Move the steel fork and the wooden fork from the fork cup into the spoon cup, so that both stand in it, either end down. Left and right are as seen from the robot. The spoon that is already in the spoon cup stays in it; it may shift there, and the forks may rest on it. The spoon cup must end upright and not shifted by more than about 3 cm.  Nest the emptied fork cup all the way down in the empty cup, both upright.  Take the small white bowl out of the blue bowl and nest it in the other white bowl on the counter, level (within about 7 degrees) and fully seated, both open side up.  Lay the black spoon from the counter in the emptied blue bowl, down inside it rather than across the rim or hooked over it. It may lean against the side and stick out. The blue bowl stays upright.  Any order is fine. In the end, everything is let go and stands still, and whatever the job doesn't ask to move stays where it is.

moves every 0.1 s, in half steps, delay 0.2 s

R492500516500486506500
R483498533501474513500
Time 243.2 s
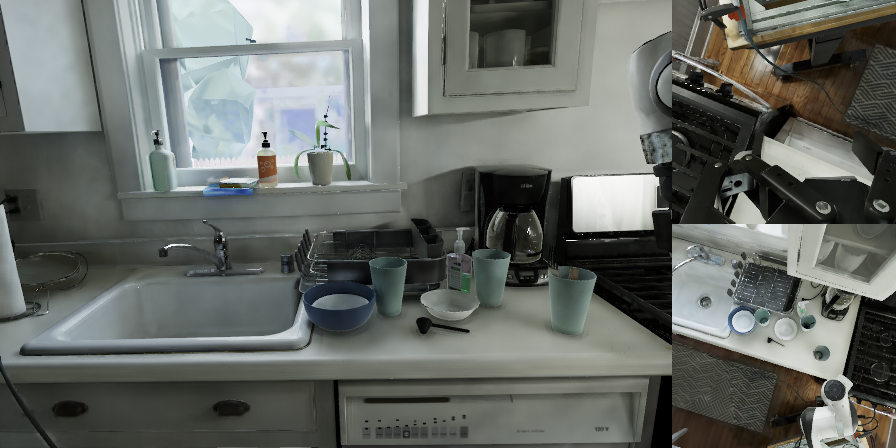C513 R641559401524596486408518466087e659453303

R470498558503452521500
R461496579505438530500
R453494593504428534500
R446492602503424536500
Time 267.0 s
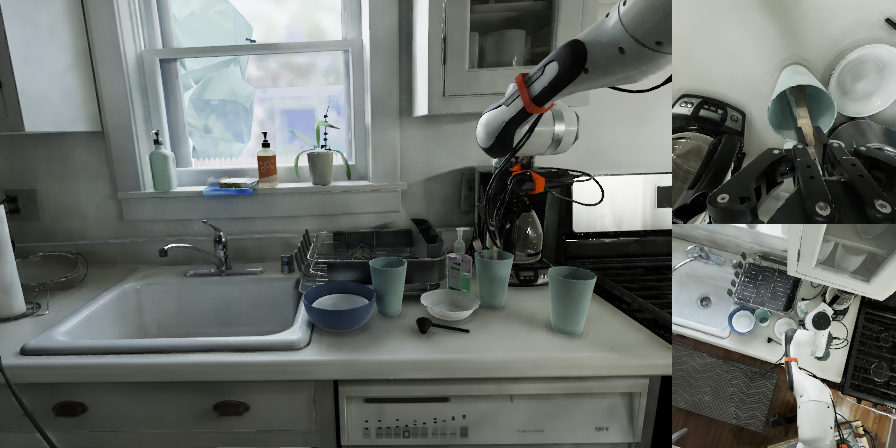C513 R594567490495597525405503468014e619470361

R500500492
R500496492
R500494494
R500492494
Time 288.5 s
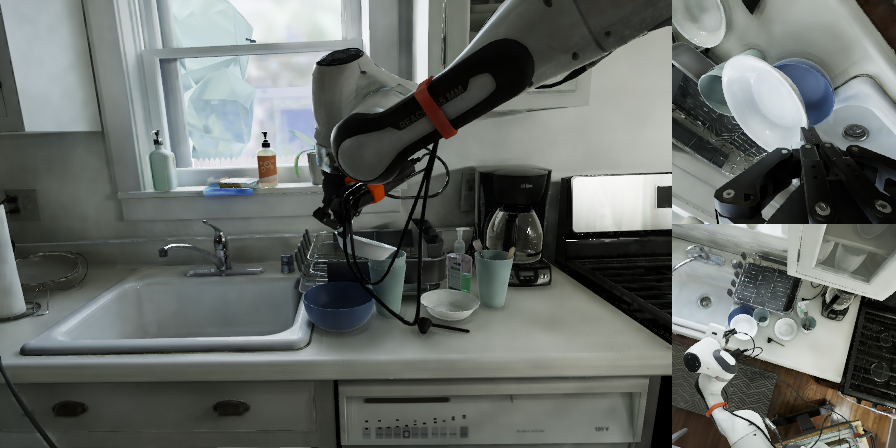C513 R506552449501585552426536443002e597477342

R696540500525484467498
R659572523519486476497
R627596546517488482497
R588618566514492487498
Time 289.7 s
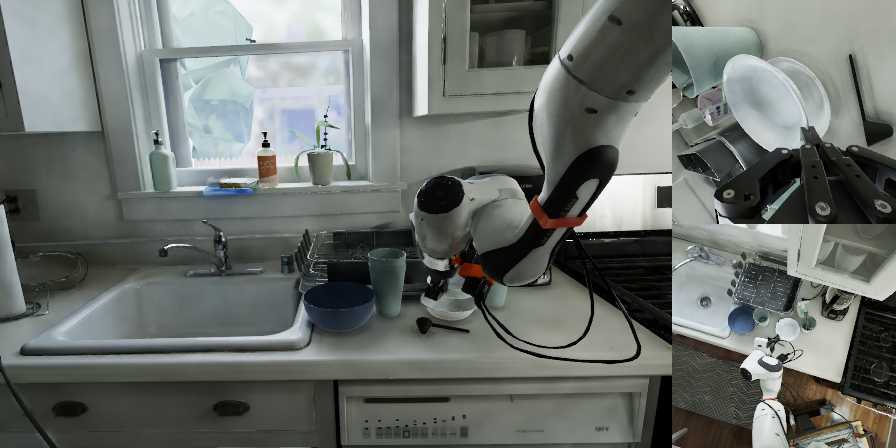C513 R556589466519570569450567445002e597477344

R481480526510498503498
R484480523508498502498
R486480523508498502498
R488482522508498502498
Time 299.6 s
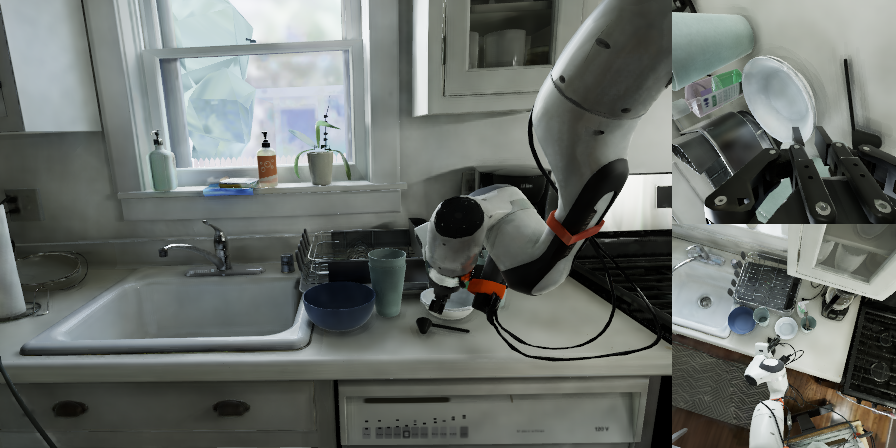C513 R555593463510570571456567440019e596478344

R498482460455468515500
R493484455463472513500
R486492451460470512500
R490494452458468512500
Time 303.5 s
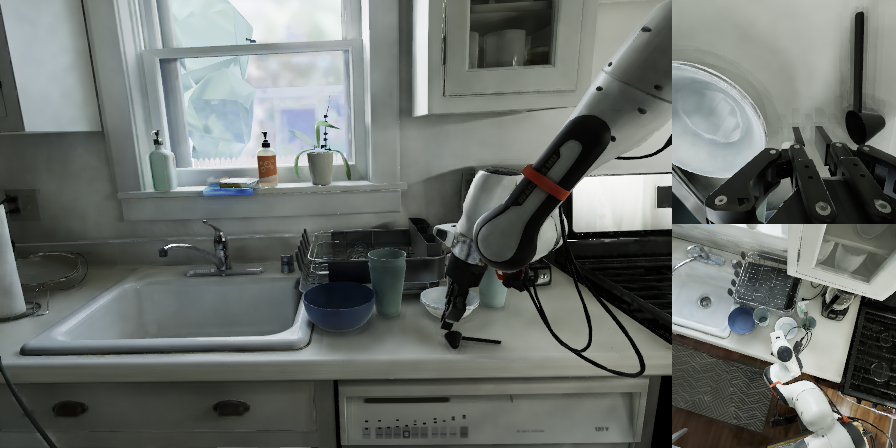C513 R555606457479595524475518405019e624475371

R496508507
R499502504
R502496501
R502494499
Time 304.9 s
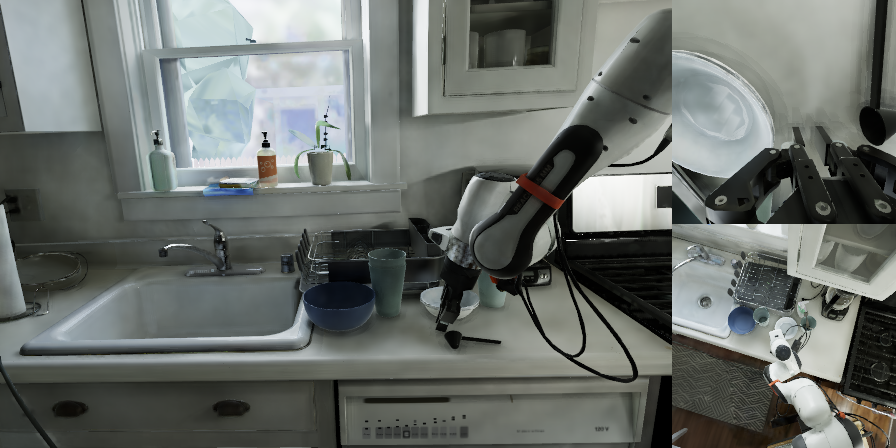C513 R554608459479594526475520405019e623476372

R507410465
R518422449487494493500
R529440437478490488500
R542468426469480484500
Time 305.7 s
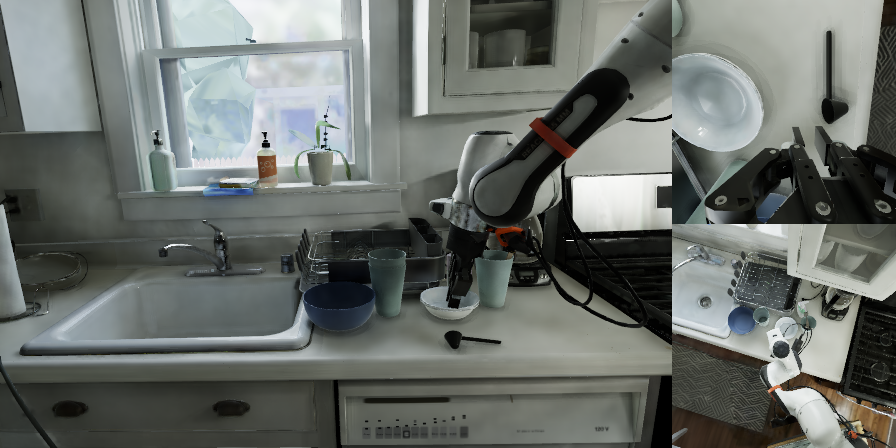C513 R560592449489599512486510401019e630467363

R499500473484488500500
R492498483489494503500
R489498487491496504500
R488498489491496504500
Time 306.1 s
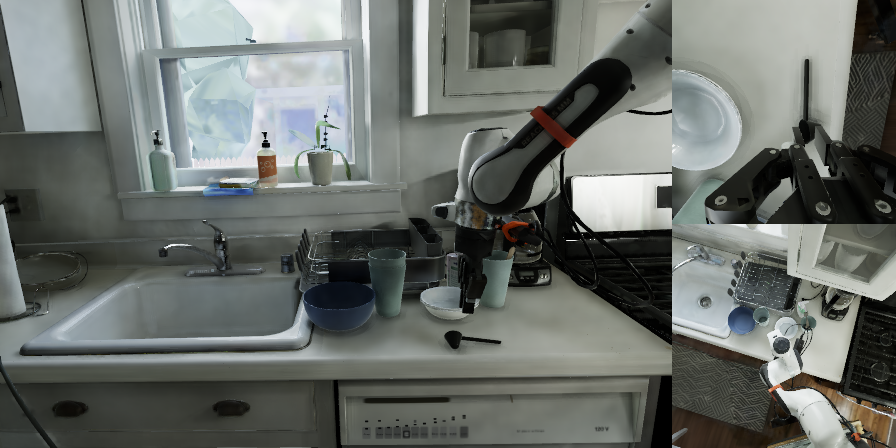C513 R563592445493600504492504400019e631466363

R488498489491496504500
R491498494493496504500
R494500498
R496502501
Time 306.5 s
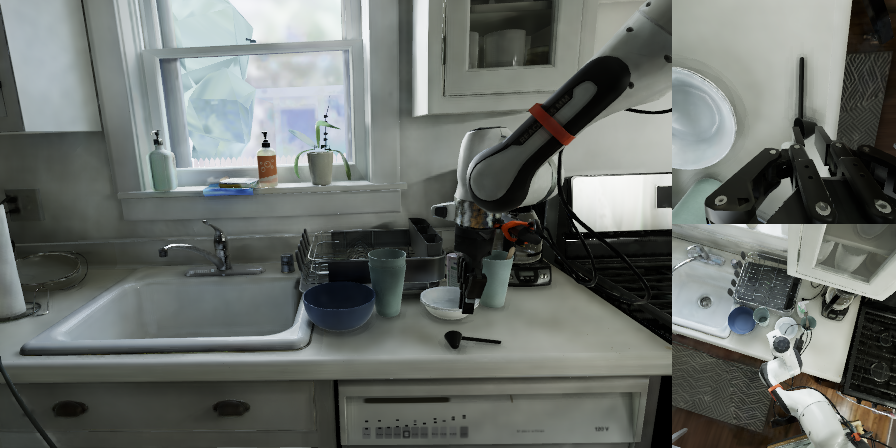C513 R562592444492600501494501400019e631466363

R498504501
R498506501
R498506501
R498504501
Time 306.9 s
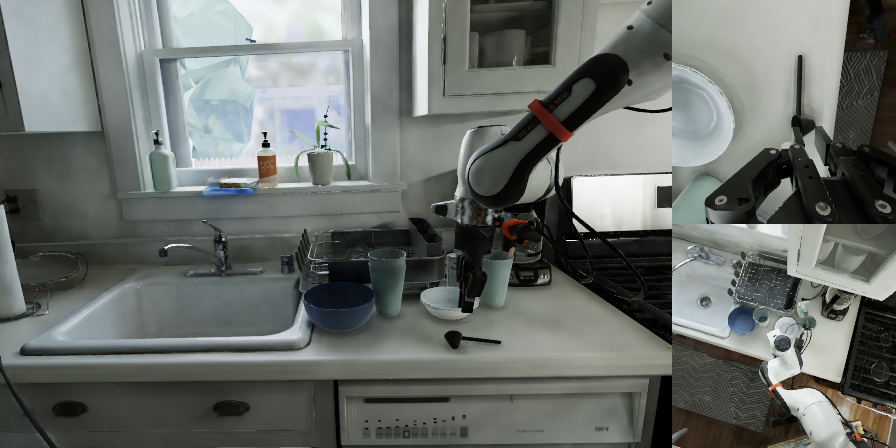C513 R562591444491600500494500400019e631466363

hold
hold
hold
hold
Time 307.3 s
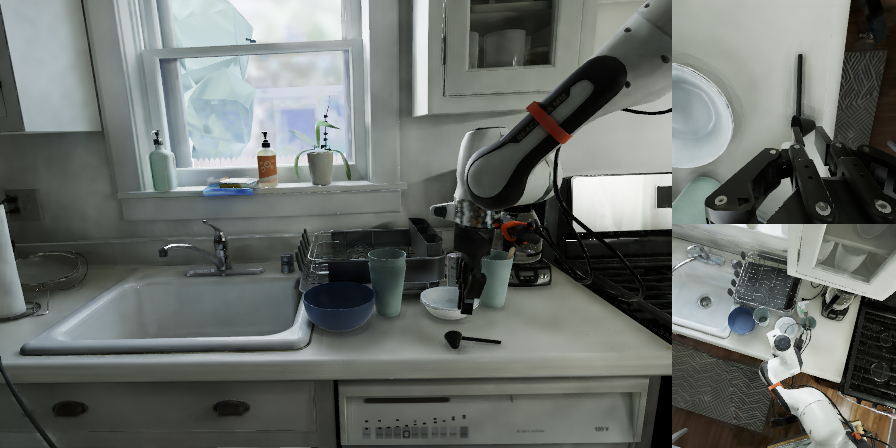C513 R561592444491600500494499400019e631467364

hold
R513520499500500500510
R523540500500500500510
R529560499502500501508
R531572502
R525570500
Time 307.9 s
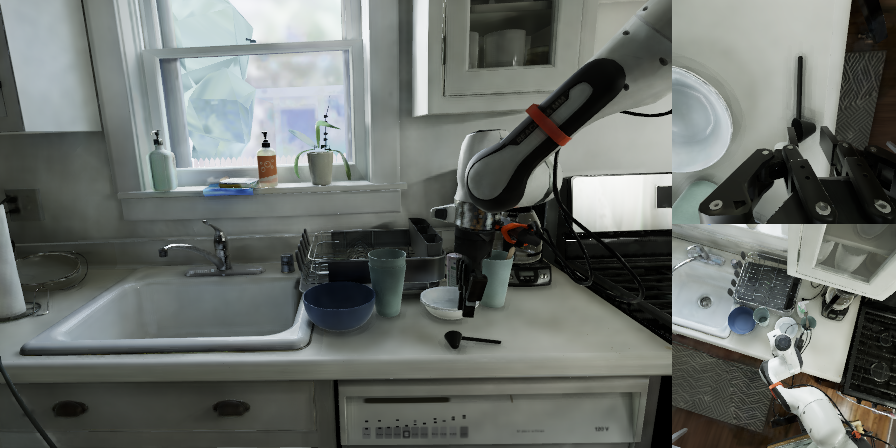C513 R562594444491600499494498400029e631468365

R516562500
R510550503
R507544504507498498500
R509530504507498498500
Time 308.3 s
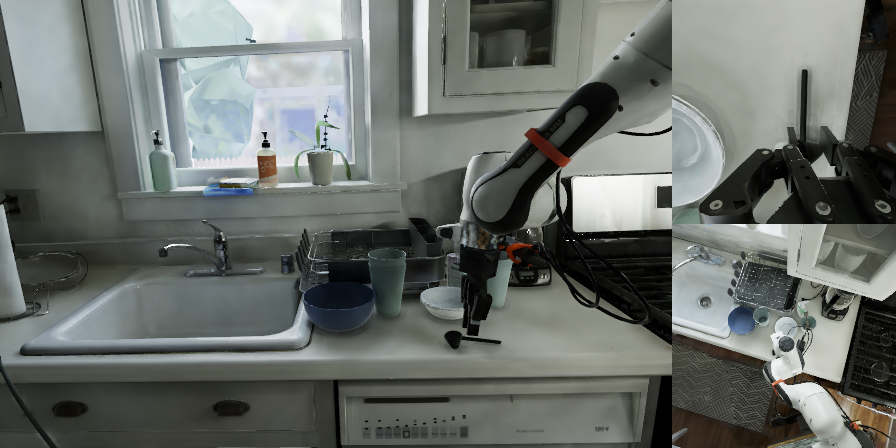C513 R564604443490600498494497400029e630471369

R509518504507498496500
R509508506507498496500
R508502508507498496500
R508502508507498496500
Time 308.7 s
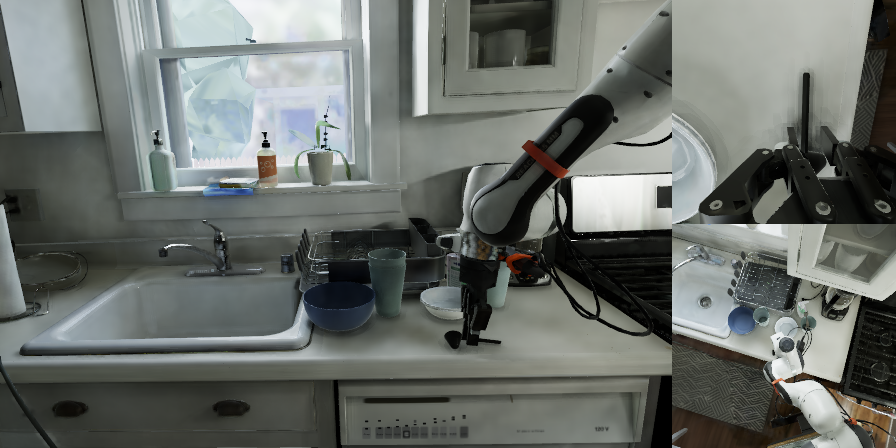C513 R564608443490599497493496400029e630473371

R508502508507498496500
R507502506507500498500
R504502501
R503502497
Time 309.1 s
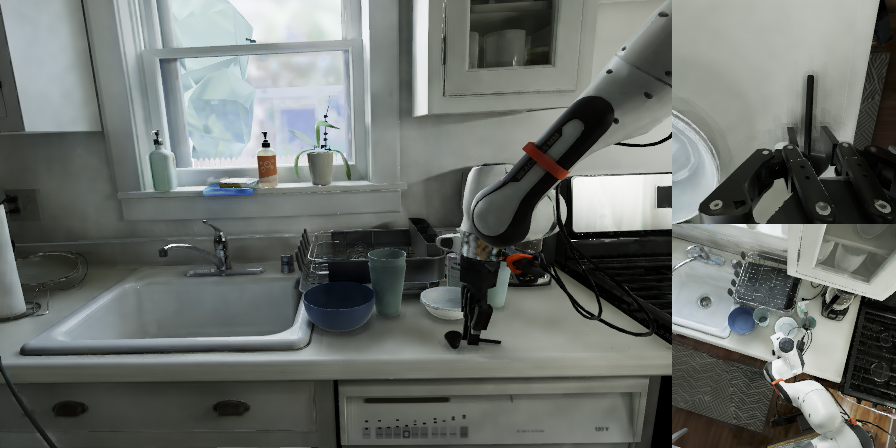C513 R565608444491600499495498400029e629473371

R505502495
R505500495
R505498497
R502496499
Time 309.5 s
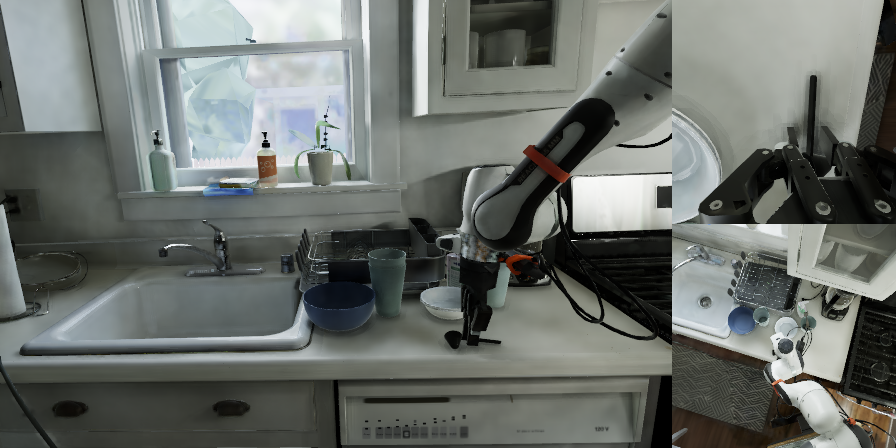C513 R565609444491600500494500400029e629473371

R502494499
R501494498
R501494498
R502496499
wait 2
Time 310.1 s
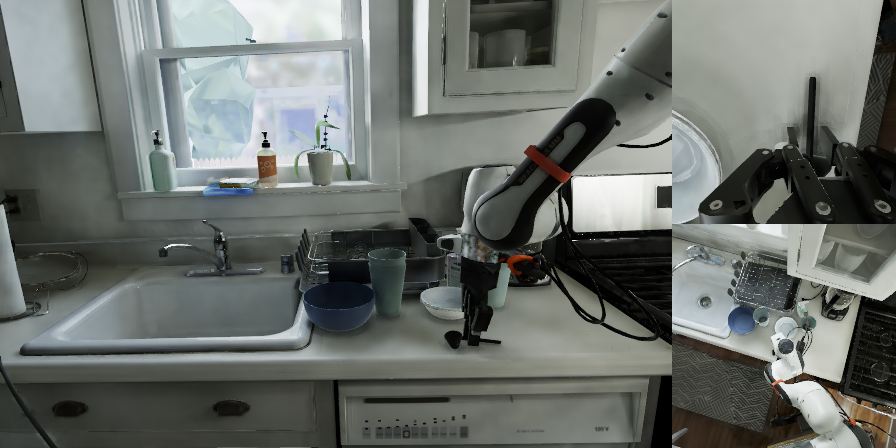C513 R565609444491600500494500400029e629472371

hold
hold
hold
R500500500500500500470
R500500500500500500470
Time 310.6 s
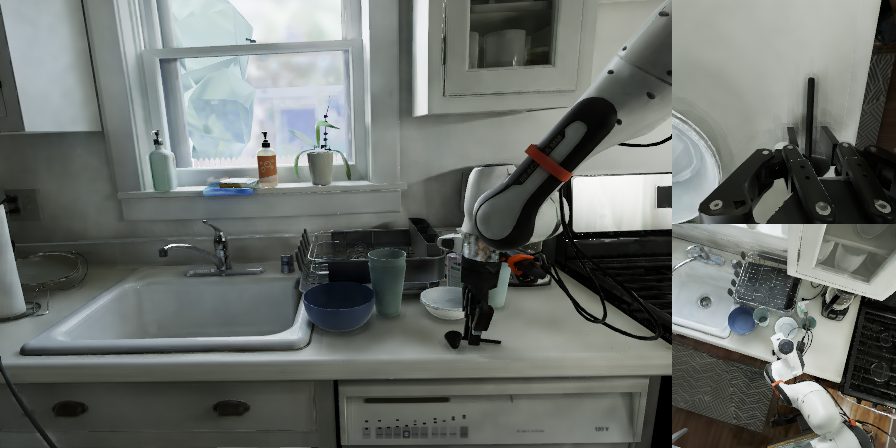C513 R566608444492600500494500400029e629472370

R500498500500500500473
R500498500500500500483
R500498500500500500492
R500498500500500500495
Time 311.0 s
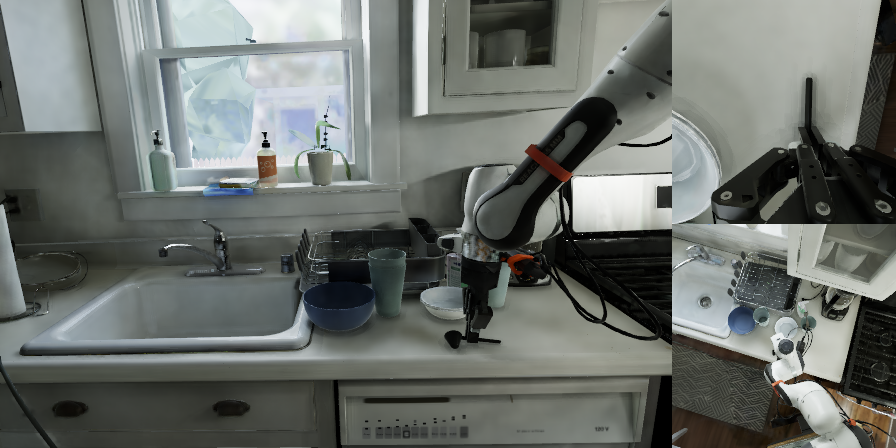C513 R566608444492600501494500400005e629472370

R502466499500500500495
R502434499500500500495
R488408499501506502495
R472392497503510503495
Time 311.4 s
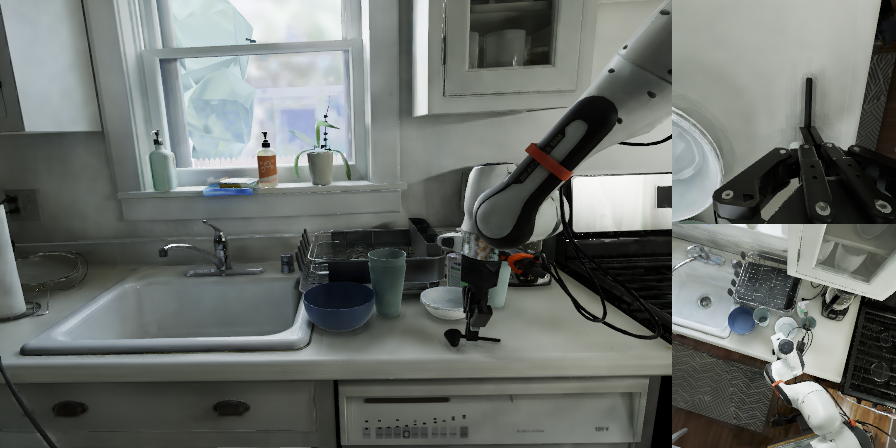C513 R566606445491600502494501400005e630471368

R421400502508522508495
R378414509513532512495
R340438528515538514495
R318456554517538515495
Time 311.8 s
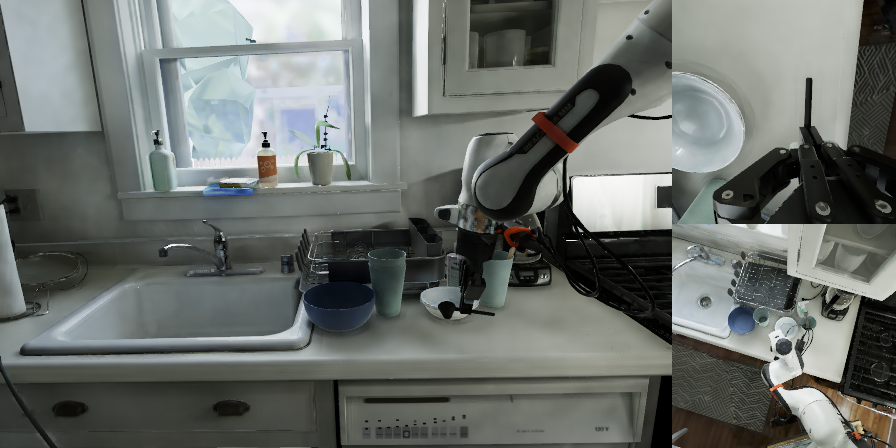C513 R561592446489599507487506401005e630467364

R315478584517536513495
R313500608517532513495
R314518625514530510495
R317530632513528507495
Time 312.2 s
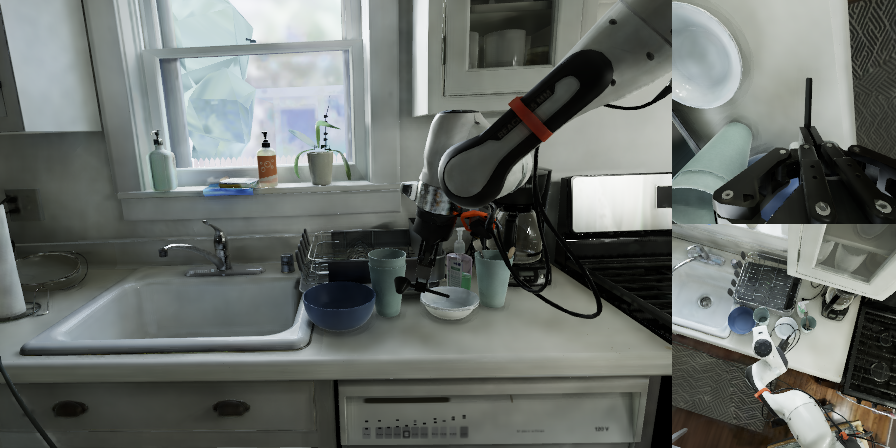C513 R534581452484597520466514407005e621471364

R333534626511524505495
R345534619512520503495
R373530599510516503495
R396526582508512502495
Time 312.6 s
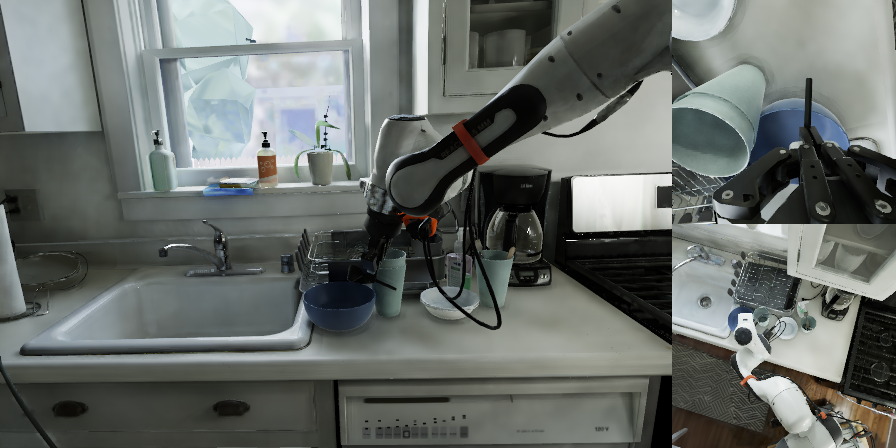C513 R511581466482594528454517413005e608487371

R429522560506508500495
R454520540504506499495
R473518526
R483516516
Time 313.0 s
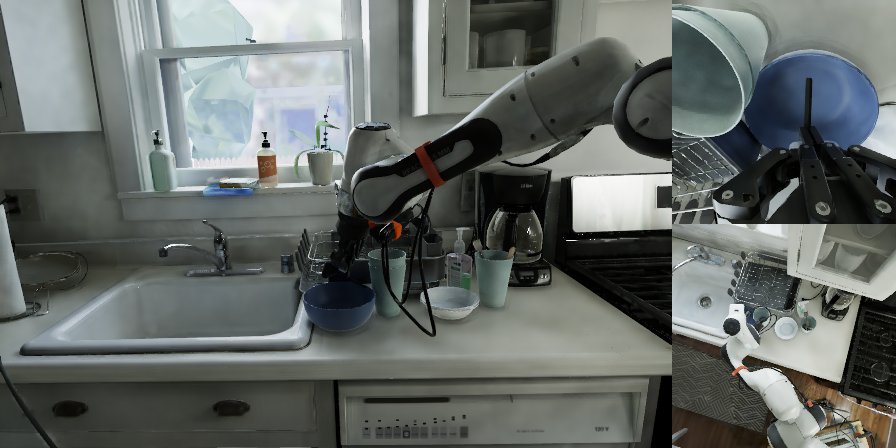C513 R501583474482593531449518416005e600500375

R489514512
R490514508
R488508507
R487498509
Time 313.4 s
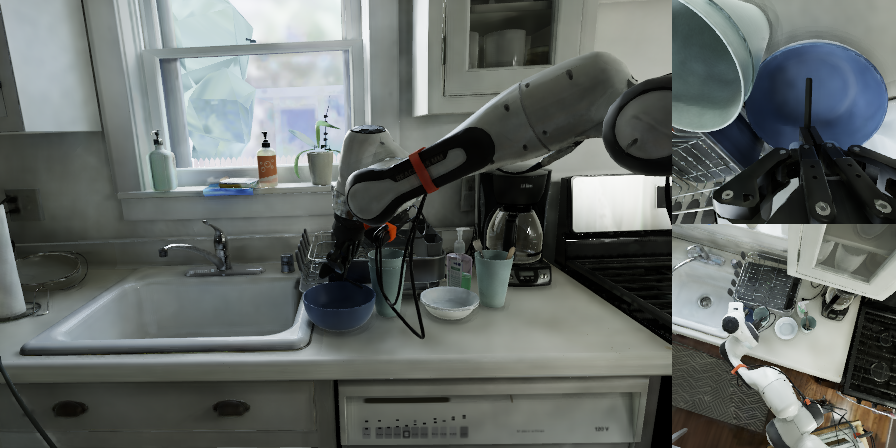C513 R500585475483594531448519416005e598506376

R491488512
R495482511
R500484508
R501492502
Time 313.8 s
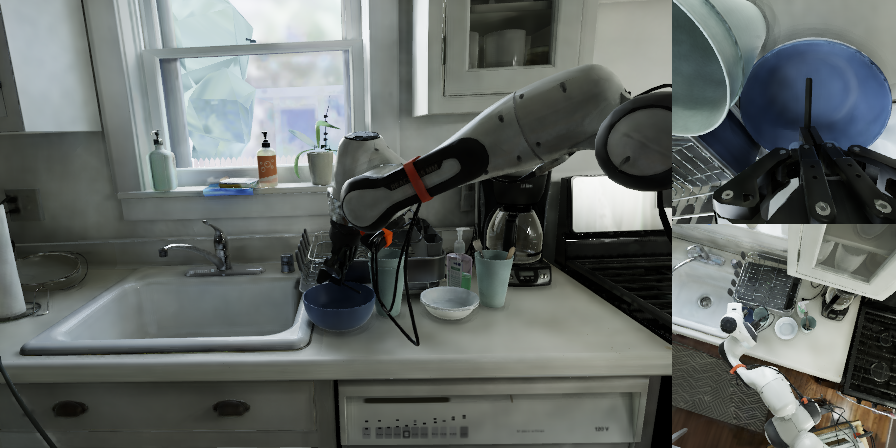C513 R498586476484593532448520417005e597509376

hold
R503504497
R503504497
R503502497
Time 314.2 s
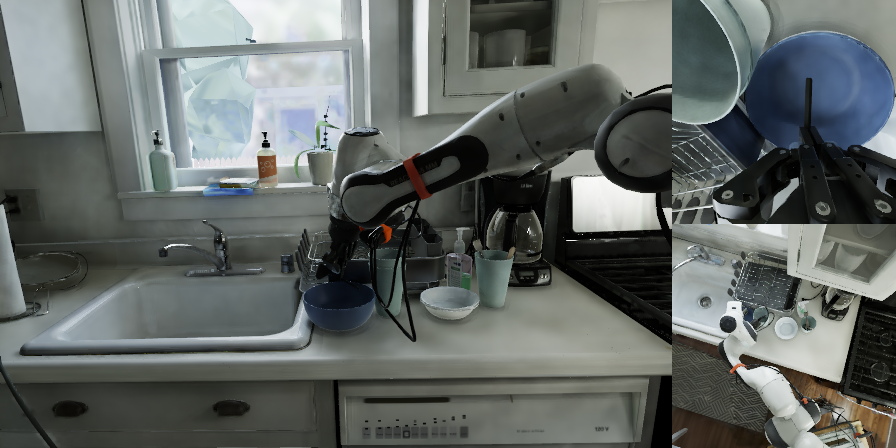C513 R498585477483593533448520417005e597509376

R503502497
R503502497
R503502497
R503502497
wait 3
R501496498
R499494498
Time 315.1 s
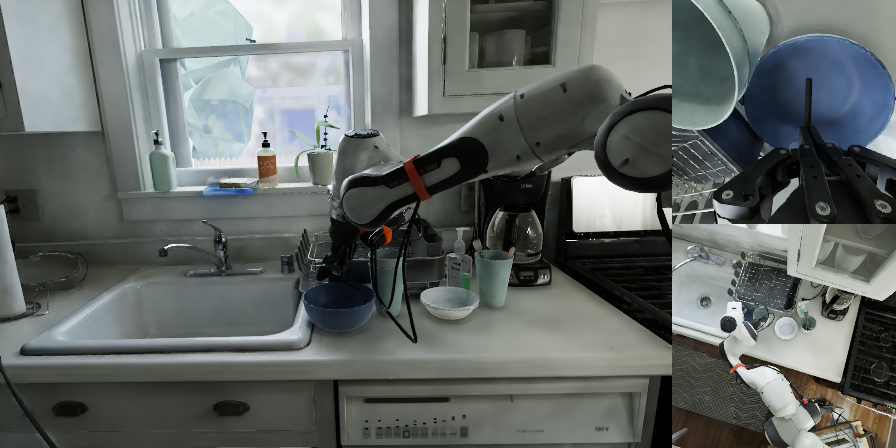C513 R498586477484593533448520417005e597509376

R499494498
R495526495
R490560491
R489588493
R488602497
R487590501
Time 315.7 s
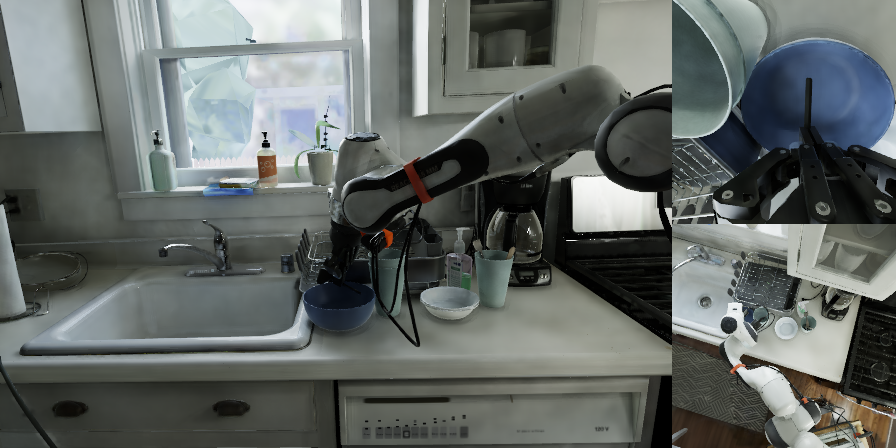C513 R499589476484593532449520416005e597509376

R488574505
R489542510
R489520512
R489506512
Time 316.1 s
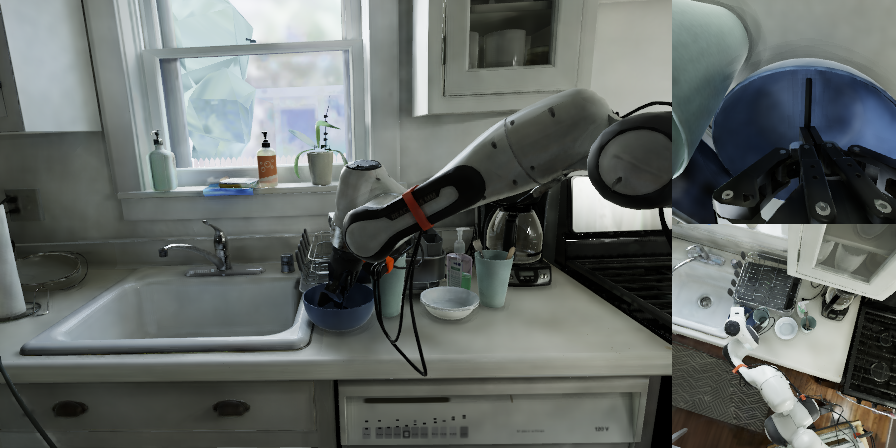C513 R498601474483594530449518416005e596514377

R488502513
R490502514
R491502512
R491504512
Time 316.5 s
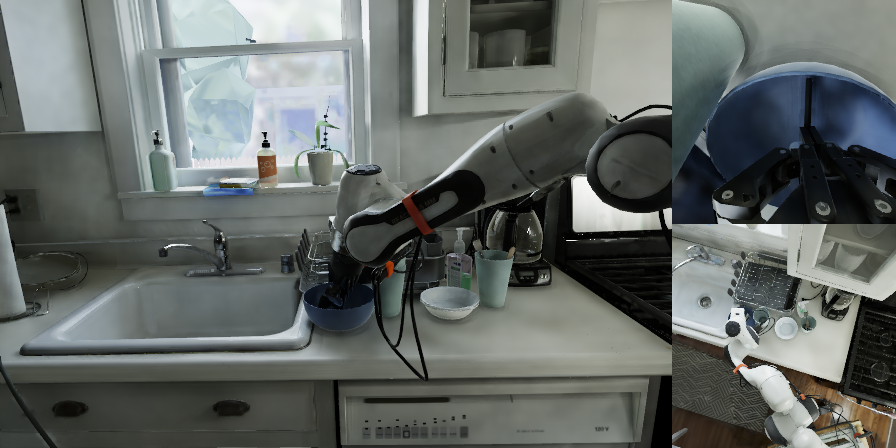C513 R498603474483594530449518416004e596515377

R489504510
R492504508
R494502507
R497500503
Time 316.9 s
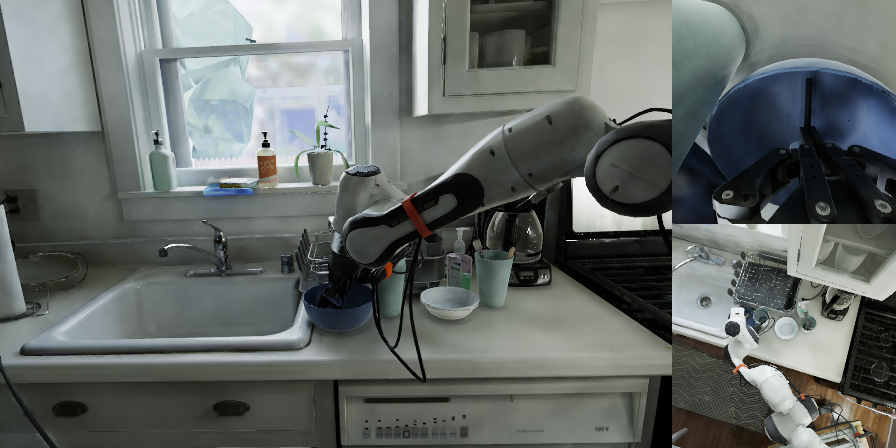C513 R498603475483593532448519416004e596516377

hold
hold
hold
hold
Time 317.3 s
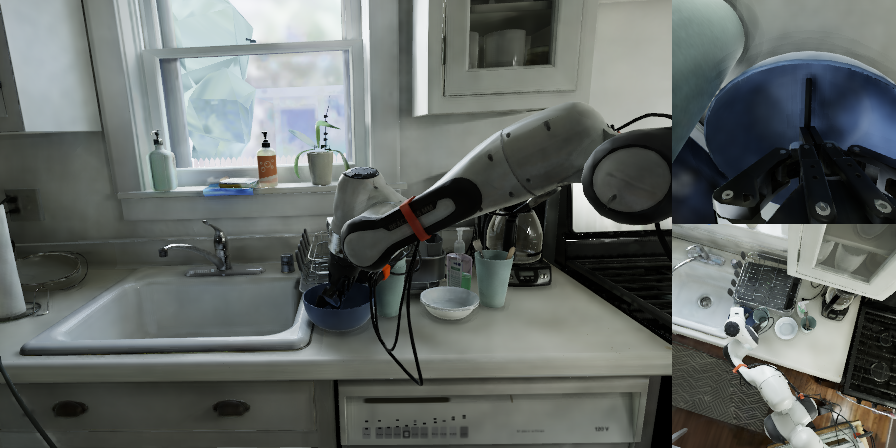C513 R497603476483593533448520417004e595518377

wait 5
R503498497499500498527
R503498497499500498527
R503498497499500498526
R503498497499500498516
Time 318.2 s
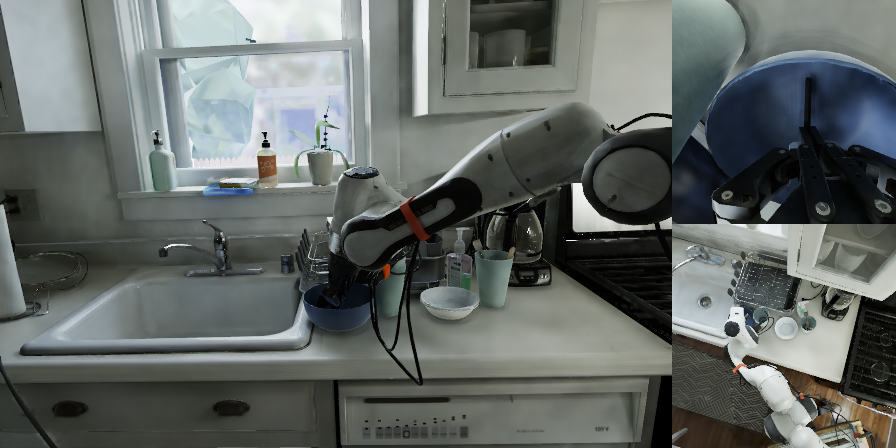C513 R497603476483593533448520417015e595518377

R508468486498500499507
R512436476
R513396452
R513368427
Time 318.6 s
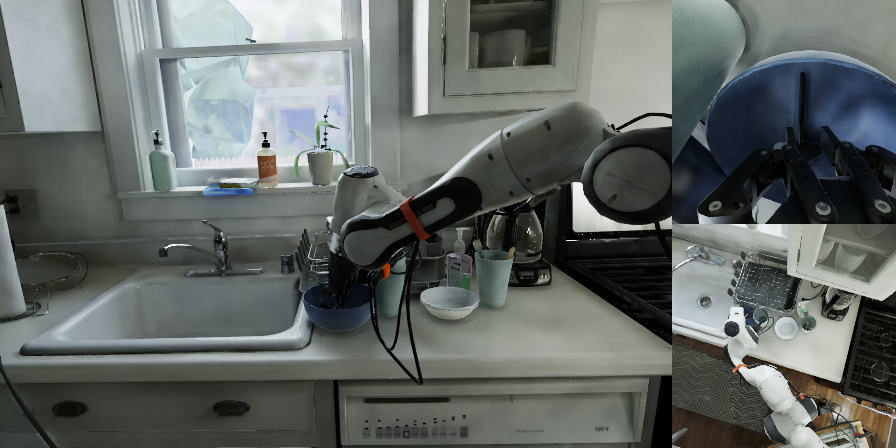C513 R497602476483593533448520417031e595516377

R501360395
R493364370
R488384365495498495500
R489404369495498495500
